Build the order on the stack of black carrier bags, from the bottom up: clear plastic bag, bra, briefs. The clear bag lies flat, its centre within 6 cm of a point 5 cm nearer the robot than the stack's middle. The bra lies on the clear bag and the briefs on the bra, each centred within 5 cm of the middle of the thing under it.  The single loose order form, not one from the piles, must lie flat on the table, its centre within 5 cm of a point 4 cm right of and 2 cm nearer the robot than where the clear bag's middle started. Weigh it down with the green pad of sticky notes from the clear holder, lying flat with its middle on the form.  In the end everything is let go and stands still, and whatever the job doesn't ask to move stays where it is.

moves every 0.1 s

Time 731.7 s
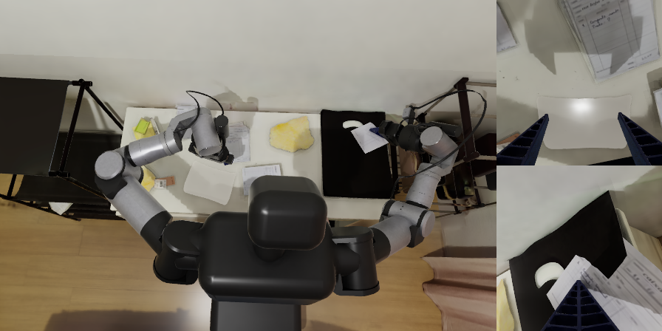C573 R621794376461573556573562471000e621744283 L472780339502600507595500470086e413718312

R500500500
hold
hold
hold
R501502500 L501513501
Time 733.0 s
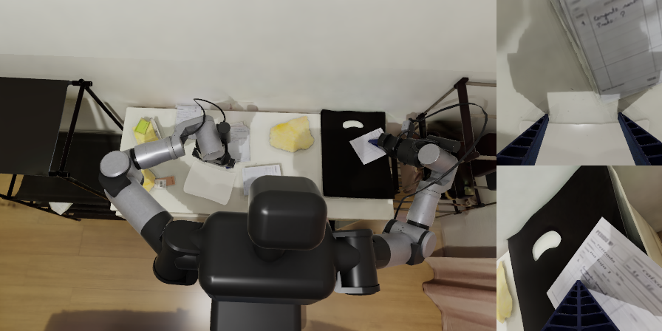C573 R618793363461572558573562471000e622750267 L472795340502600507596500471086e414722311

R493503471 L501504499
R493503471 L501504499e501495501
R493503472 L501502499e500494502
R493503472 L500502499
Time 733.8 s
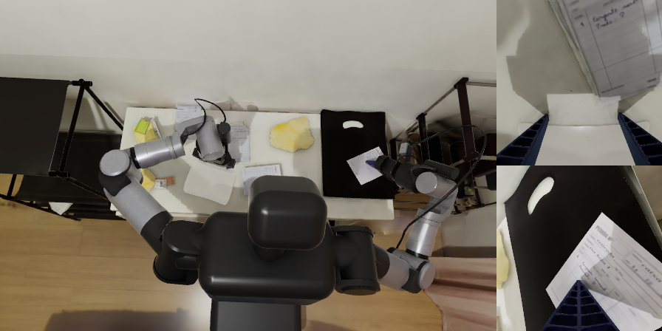C573 R613793342461572558573562472000e620754246 L472795341502600507596500470086e414721312

R493503471 L500502499
R493503471 L500502499
R493503471 L500502499
R493503471 L500502499
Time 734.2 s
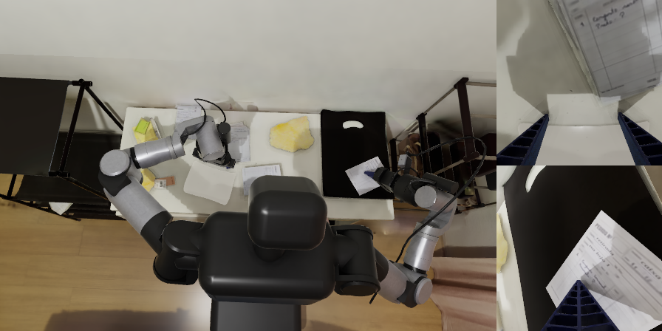C573 R611793332461572558573562472000e616755236 L472795341502600507596500470086e414720312

R493503471 L500502499e500495501
R493503471 L500502499e500495501
R493503470 L500502499
R494503470 L500502499
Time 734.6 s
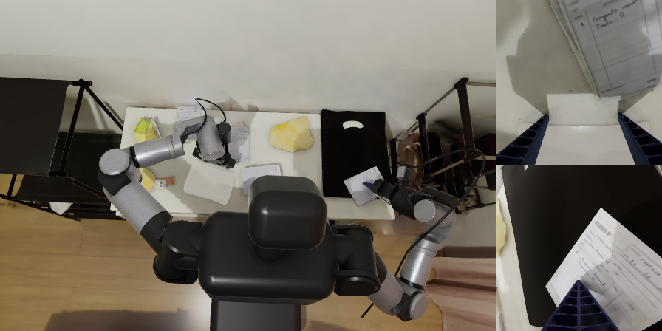C573 R608793321461572558573562472000e612755227 L473795341502600507595500470086e414719312

R494503471 L500502499
R494503471 L500502499
R493503470 L500502499
R494504470 L500502499
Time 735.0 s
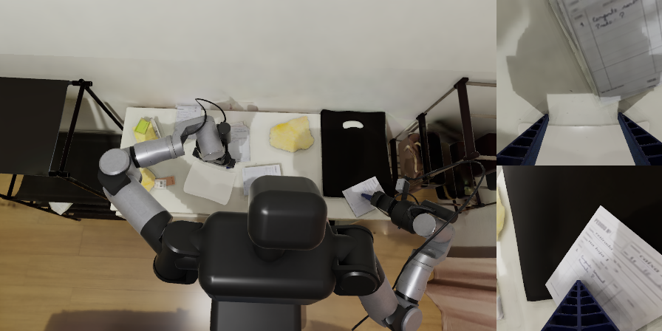C573 R606793311461572558573562472000e606754218 L473795341502600507595500470086e414719312

R494504470 L500502499
R495504474 L500502499
R495504478 L500502499
R497496487 L500502499
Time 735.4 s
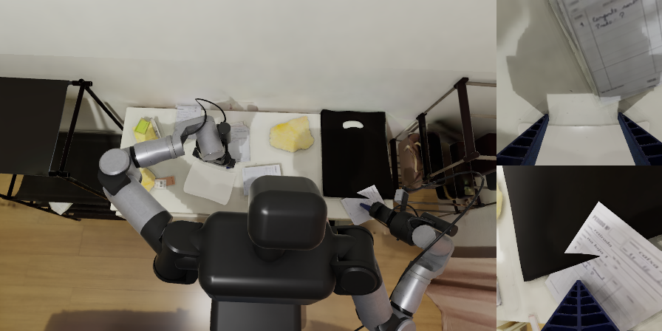C573 R604794302461572557573562471000e601752212 L473795341502600507595500470086e414719312

R499488494 L500502499
R500480499 L500502499
R500479500 L500502499
R501482500 L500502499
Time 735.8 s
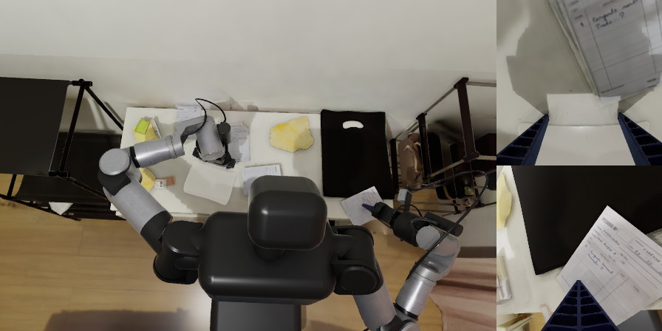C573 R604787301461572557573562471000e603749211 L473795341502600507595500470086e414719312

R501486500 L500502499
R500488499e507489496 L500502499
R500490499e506489496 L500502499
R500493499 L500502499
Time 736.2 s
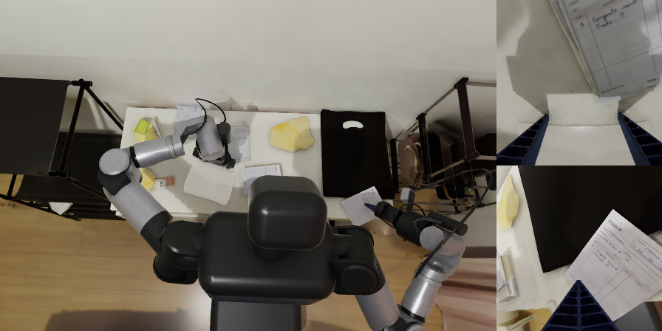C573 R604783301461573557573562471000e605746210 L473795341502600507595500470086e414719312

R500494500 L500502499
R500493501 L500502499
R500493500 L500502499
R500494500 L500502499
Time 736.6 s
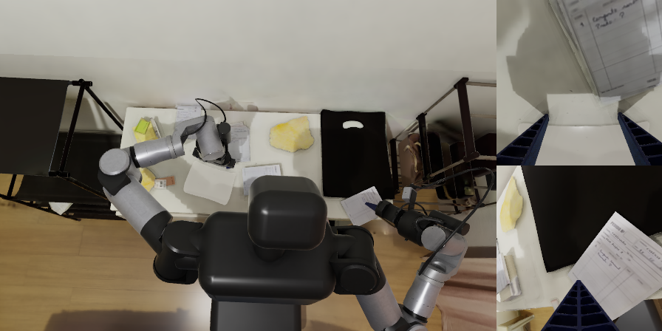C573 R604780301461572557573562471000e606745210 L473795341502600507595500470086e414719312

R500496500 L500502499
R499497500 L500502499
Re502495498 L500502499
L500502499
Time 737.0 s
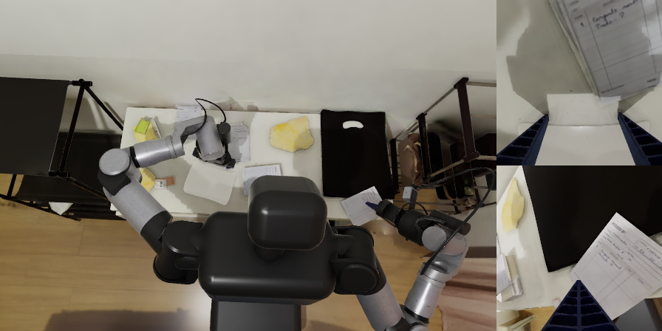C573 R604779301461573557573562471000e606744209 L473795341502600507595500470086e414719312

L500502499
L500502499
L500502499
L500502499
L500502499
L500502499
L500502499
L500502499
R501513503 L500500499
R502525507499500499500 L500498499
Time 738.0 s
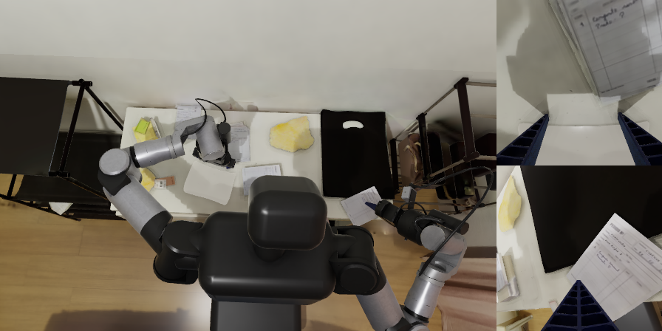C573 R604781302461573557574561471000e606744209 L473795341502600507595500470086e414719312

R501530508 L499498490498503500500
R500530508 L497499481497506501500
R499523505 L496500472497512502500
R499514502 L496500468496516502500
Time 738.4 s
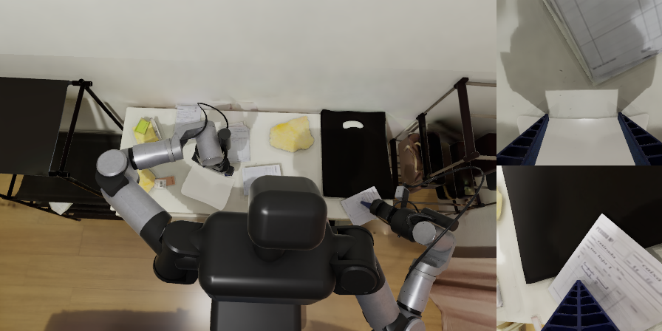C573 R605793305462573556574561471000e605749212 L472794332501600503591500459086e412718311

R500507497 L495500466495517502500
R500503494 L493501467496517502500
R500502490 L490501467496517503500
R499502487 L489501468496517503500
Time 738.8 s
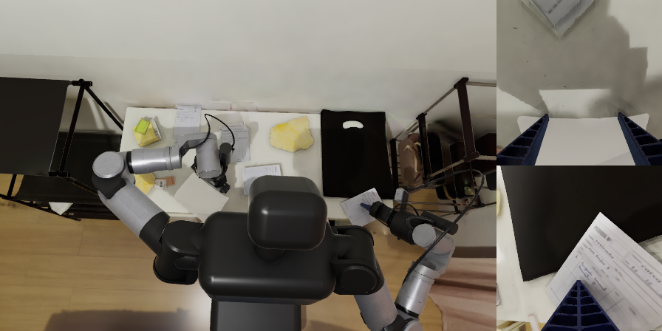C573 R604794302462573557574561471000e603749210 L469795319498600497579500438086e410717309

R499502488 L491500475497514503500
R500502490 L492500481498510502500
R500493494 L497489491499505501500
R500484497 L500479498e501481502
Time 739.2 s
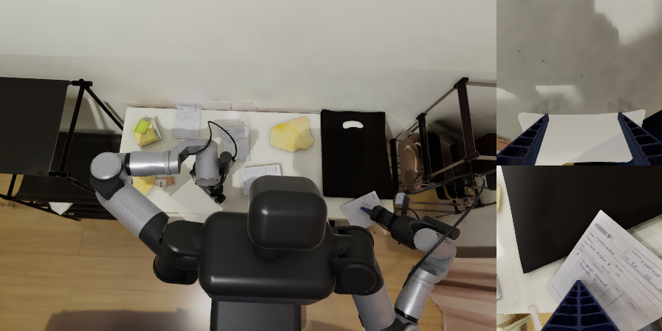C573 R604792299461573556573561471000e602747208 L466792313495600494571499430086e409715308

R489478499498496503540 L492482504500499500460e492479494
R478476499497492506540 L480492502500496500460
R479480500498492505540 L479497500499496500466
R478483500498492505520 L476497499499496499485
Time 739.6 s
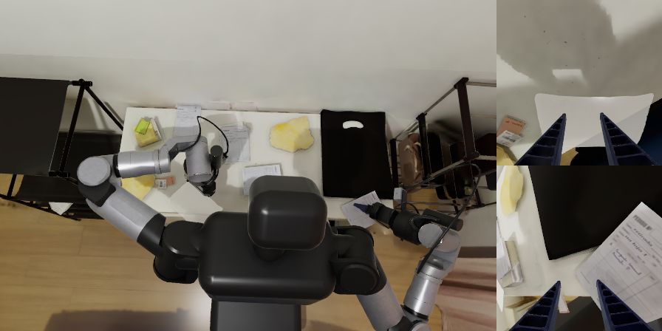C573 R596783299451572550571566476047e607744210 L459788314496600493574499433041e404708302

R474482499497491506506 L472496499499494499494
R470483500498491506540 L468495499500493499500
R468486500498492505540e513490506 L468495499501494499500
R467490499498492504532e512490505 L467495499502494500500
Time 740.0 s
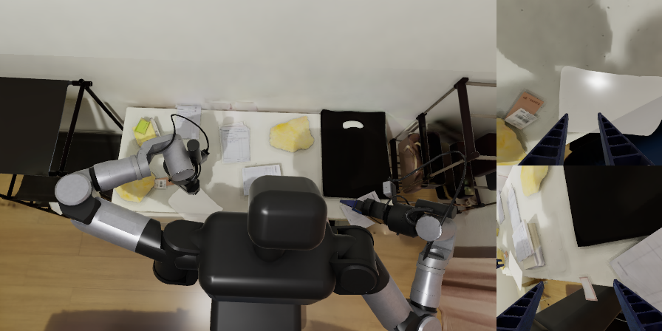C573 R584776299440569541569571482088e613742214 L446786314498600494580498440038e396700289

R467493498497493504513 L468496499502494500500
R465495500498493504500 L468496499503494500500
R465496501499493504500 L468496499503493500500
R465497500498493504500 L468496498502494500500
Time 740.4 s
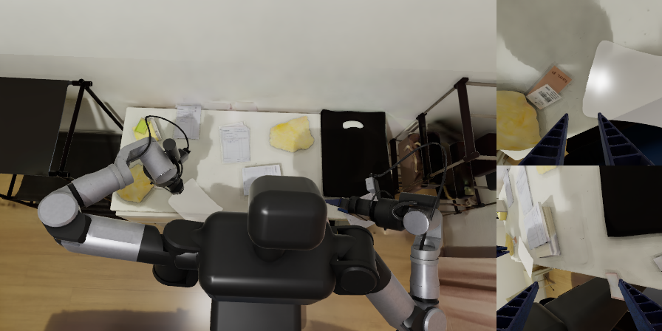C573 R570774298432566533566574486096e616742218 L433784314499600498585500447038e394690275

R465497500498493505500 L467496498501494500500
R464497500498492505500 L467495498501493499500
R465497500498492506500 L467495499501493499500
R465497500498491506500 L466496499500493500500
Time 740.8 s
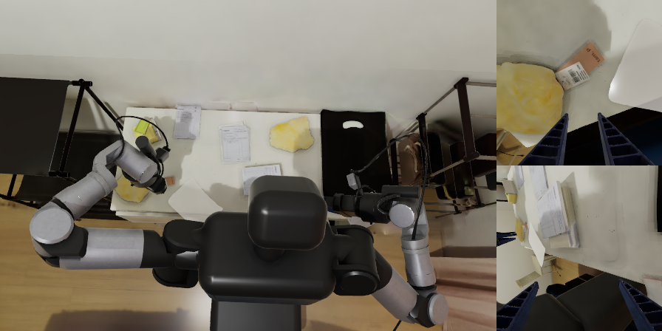C573 R555773298424561523561579491096e620744225 L420782313500600499589500455038e395682265

R465498500497492505500 L467496499500493500500
R465498500498492504500 L480498500500496500500
R465497499498492504500 L493500500
R465497499498493504500
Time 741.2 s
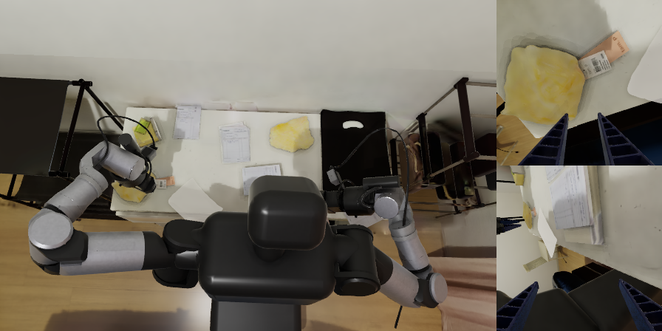C573 R541772298419557512557582494096e622747236 L413781313500600500592500460038e396680262

R465498499498494503500 L501501499
R465499498499494503500 L501501499
R465499497499494503500
R464498497499495503500
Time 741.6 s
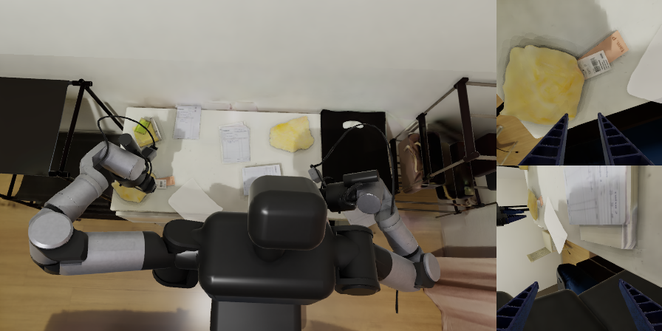C573 R527772298416554505554584496096e622752248 L413781313500600500591500460038e396680262

R464498498500495503500
R464498497499495504500
R464499497498495505500
R465500497498496505500
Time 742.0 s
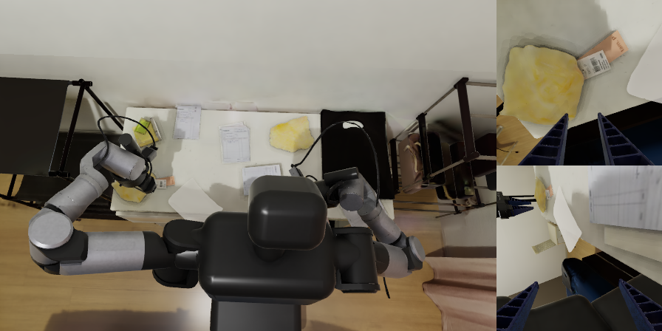C573 R513771296413549498549587499096e616759258 L413781313500600499591500459038e396680262

R465500497498497505500
R465500496499497504500
R465501496499497504500
R464501496499498503500
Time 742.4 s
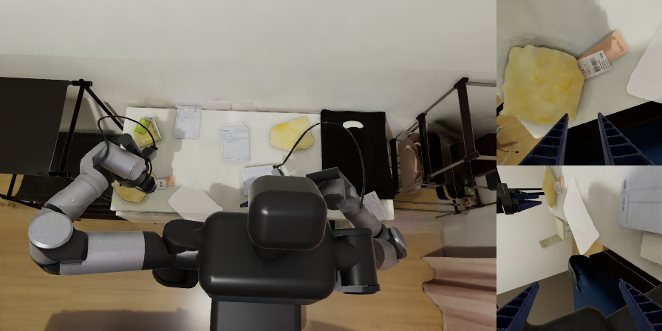C573 R498772295411544495545590499096e607766264 L413781313500600499591500459038e396680262

R465502496499499503500
R465501495
R465503495500500502500
R479501496
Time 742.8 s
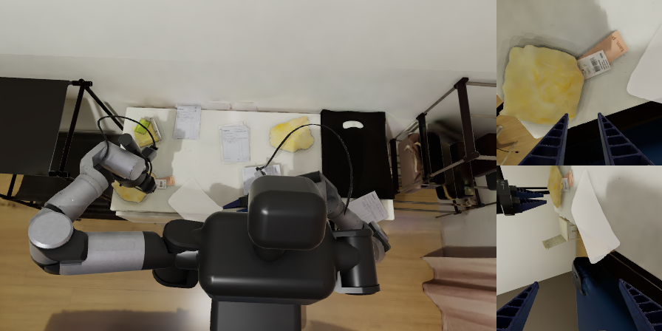C573 R485773293409542494542591500096e596771268 L413781313500600499591500459038e396680262

R482501496500501501500
R479501498
R478500496500501501500
R487501498
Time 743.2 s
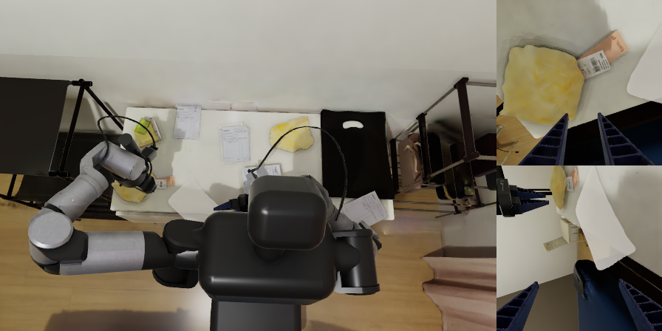C573 R478773293409541496541591500096e590774268 L413781313500600499591500459038e396680262

R489500498
R489501499501501500500
R489501498
R491500498
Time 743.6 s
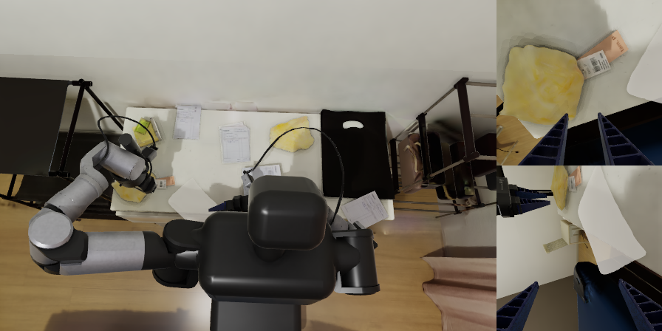C573 R474774292409541498541591500096e587775268 L413781313500600499591500459038e396680262

R492500499500501500500
R493500499e500499505
R494500498e501498506
R495501499501501500500
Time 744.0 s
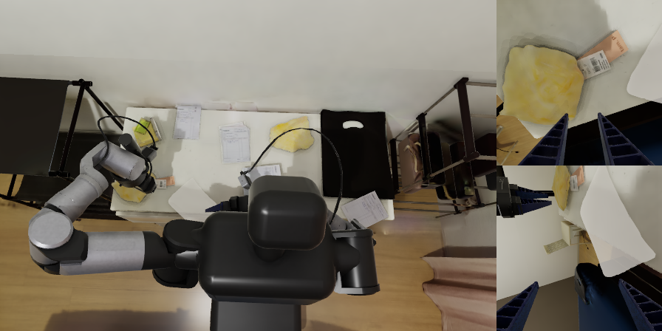C573 R471774292409541499541591500096e586775269 L413781313500600499591500459038e396680262

R494501500
R495499498
R498500500
Re503498505
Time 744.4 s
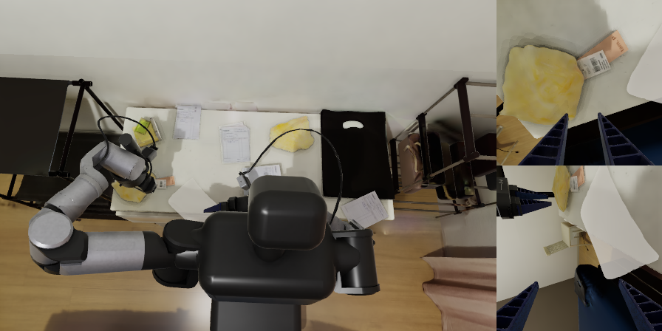C573 R470774292409541500541591500096e585775268 L413781313500600499591500459038e396680262

Re503498505
hold
hold
hold
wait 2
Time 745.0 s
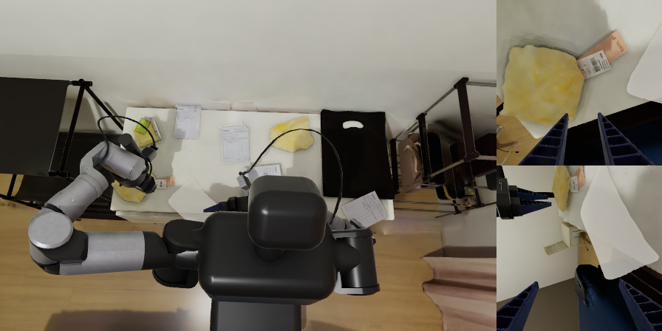C573 R470774292409541500541591500096e586775268 L413781313500600499591500459038e396680262

R500511493500501502490
R501523485500501504490
R502532482499501504494
R500532485499501504500
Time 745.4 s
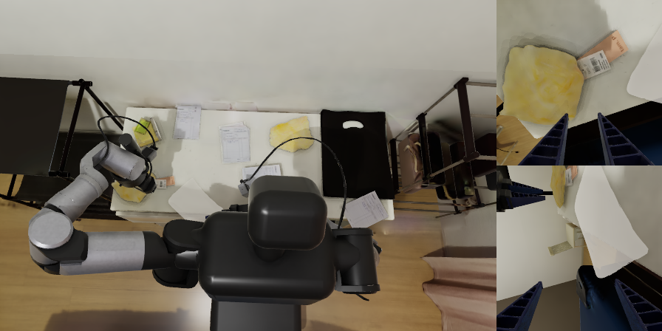C573 R470782287406535501535594501087e590775259 L413781313500600499591500459038e396680262

R490525491
R482517497
R475505500 L498506497501507500500
R474502501 L495511495501514500500
